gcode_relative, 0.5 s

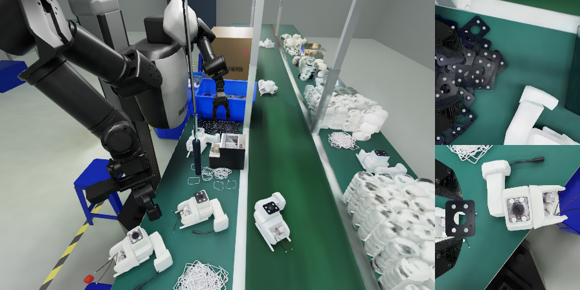R 73 -441 185, 1 11 -99, -60 79 8, 53. L 223 312 95, 7 -14 -99, -98 -19 -5, 53. Camera 347 -840 819, -10 78 -62, 99 13 0

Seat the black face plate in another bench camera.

T1 G91 G1 X-11.6 Y-12.1 Z-7.1 A-2.6 B-0.4 C1.8 S45.7
T2 G91 G1 X-0.6 Y4.8 Z-12.0 A2.9 B0.3 C-1.4 S53.1
